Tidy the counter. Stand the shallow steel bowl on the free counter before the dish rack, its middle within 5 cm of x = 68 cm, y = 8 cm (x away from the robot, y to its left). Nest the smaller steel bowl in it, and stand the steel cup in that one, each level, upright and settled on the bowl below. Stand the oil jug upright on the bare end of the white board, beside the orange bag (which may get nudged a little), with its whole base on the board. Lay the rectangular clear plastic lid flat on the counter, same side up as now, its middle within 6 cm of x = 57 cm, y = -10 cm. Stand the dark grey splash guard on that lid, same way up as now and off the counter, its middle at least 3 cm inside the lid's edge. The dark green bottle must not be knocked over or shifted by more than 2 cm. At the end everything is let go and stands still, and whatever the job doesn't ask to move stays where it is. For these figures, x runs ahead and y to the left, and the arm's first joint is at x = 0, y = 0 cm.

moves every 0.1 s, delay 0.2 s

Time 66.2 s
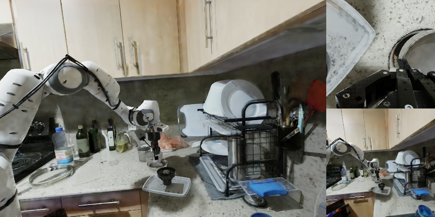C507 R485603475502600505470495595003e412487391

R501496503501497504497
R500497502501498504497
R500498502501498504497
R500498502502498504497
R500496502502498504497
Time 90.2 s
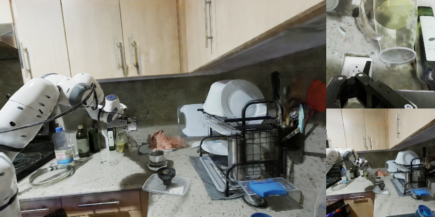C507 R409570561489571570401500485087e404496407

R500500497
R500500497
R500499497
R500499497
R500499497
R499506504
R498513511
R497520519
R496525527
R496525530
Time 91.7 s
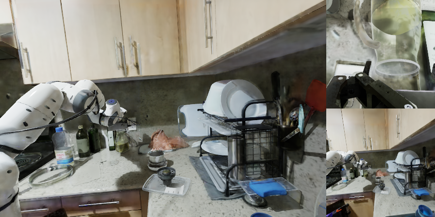C507 R407580568489572569402502483087e403503414

R501512519501502502500
R501508515501502502500
R501505512501503503500
R502503509501503503500
R503503508501503503460
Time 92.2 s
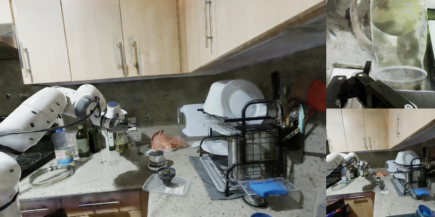C507 R407583572489572569402502482087e402508418

R502503507501502502460
R502504506501502502460
R500503505500501501460
R500503503500501501460
R500503502500500501460
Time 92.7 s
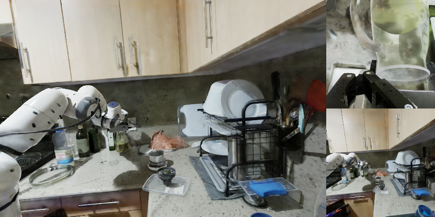C507 R407583574490571570401501484073e402510419

R500503500
R499503499
R499503498
R499503498
R499498498
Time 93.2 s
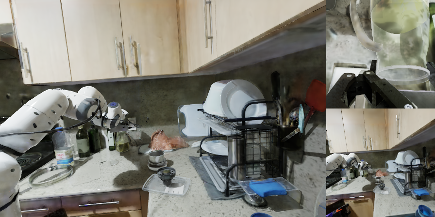C507 R408582574490571570401500485073e403510419

R499492498
R503480497
R508467496
R518455494500501500490
R527442493501502500490
R537441492502505499490
R543441492503506499490
R539448492504506499490
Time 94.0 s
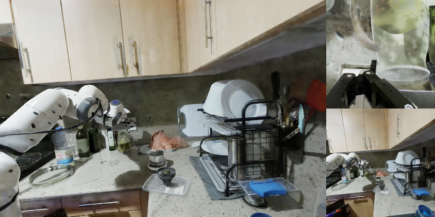C507 R414579572490573568401499486073e404509417

R540455492504507499490
R541460491504508499490
R538462492504508499490
R541461492504509499490
R543460492504509499490
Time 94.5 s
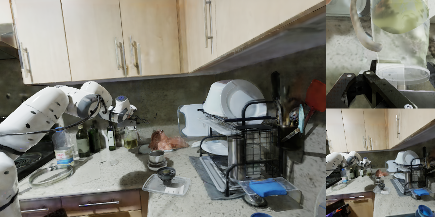C507 R430575569496573568400499495073e408507414

R540459493504509499490
R542460493504509499490
R544462493504509499490
R537463495504507499490
R530471497505506499490
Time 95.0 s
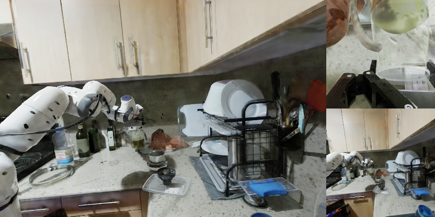C507 R446575565503574568400500505073e410508413

R523480500505504500490
R516488503505503500490
R512491505506502500490
R510488508506501499490
R500500500500500500490
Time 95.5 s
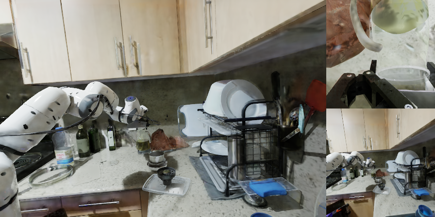C507 R454580562506575566401499510073e412509413

R500500500
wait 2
R502497500501500499490
R504494500503500499490
R506492501504500499490
R508490501506500498490
R508493501506500498490
R507495500505500498490
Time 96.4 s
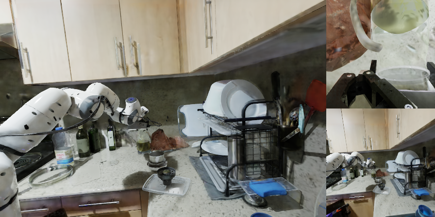C507 R455580563506574567401499511073e413510413

R504498498504500498490
R503501497503499497490
R502501497503499497490
R502501496502499498490
R502501496502499498490
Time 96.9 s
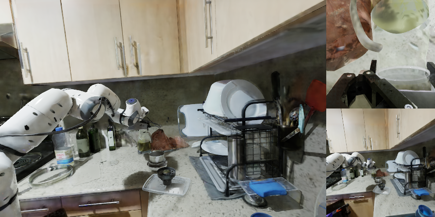C507 R456580564507572569401498512073e414511413

R502501495502499498490
R502501495502499498490
R502501495
R501501495
R501500495
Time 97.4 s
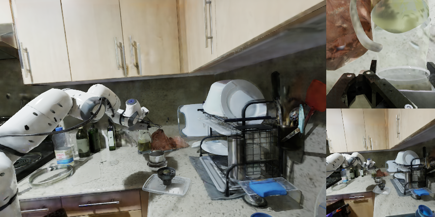C507 R456580564508571570401499512073e414511413

R501500495
R501500495
R501500495
R501500495
R501500495
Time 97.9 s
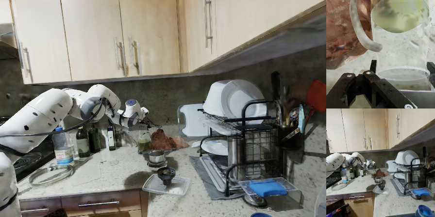C507 R456580564508570571401499511073e414511413

R501500495
R501500495499499499514
R501500495499499499514
R501500495499499499514
R502498497499500499508
R501492500
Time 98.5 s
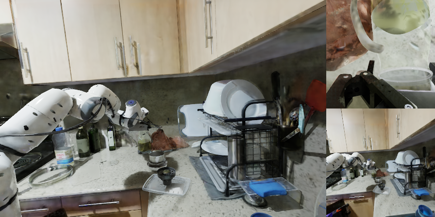C507 R456582562507571570401500511087e414511413

R498490502
R498490502
R498493502
R498496501
hold
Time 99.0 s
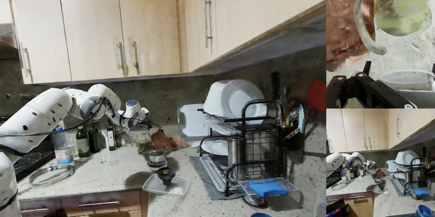C507 R457580562508571570401501511087e414510412

hold
R499495492
R499487485
R497478477
R497473471
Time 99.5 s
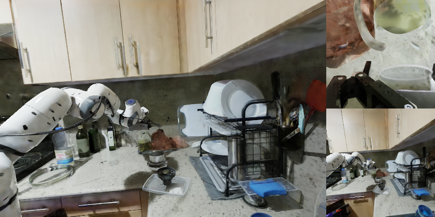C507 R456579562508571570401502510087e414507411

R494464463
R492458457
R490459457
R490463459
R490478470
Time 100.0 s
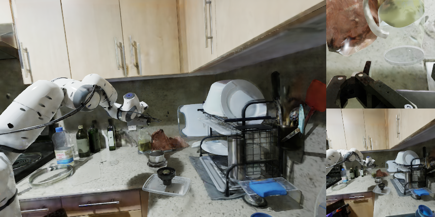C507 R457565552509570571401501512087e412497403

R490491480
R491500489
R492503495
R494502497
R496500498
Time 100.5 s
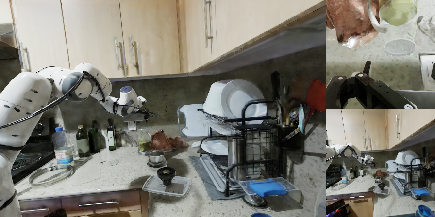C507 R455560545510571570401501513087e410489396

R497498499
R498498500
hold
hold
hold
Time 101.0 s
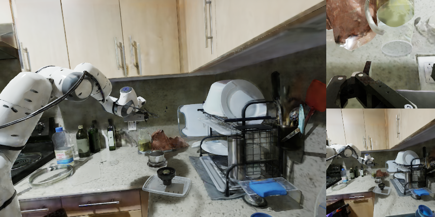C507 R454560545508571570401501511087e411489395

hold
hold
hold
hold
hold
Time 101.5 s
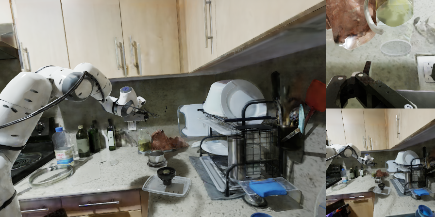C507 R454560545508571570401501511087e411489395

hold
hold
hold
hold
hold
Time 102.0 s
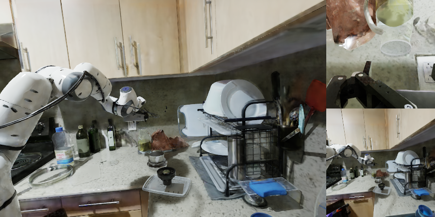C507 R454560545508571570401501511087e411489395

hold
hold
hold
hold
hold
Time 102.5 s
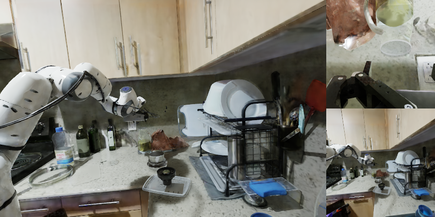C507 R454560545508571570401501511087e411489395

done
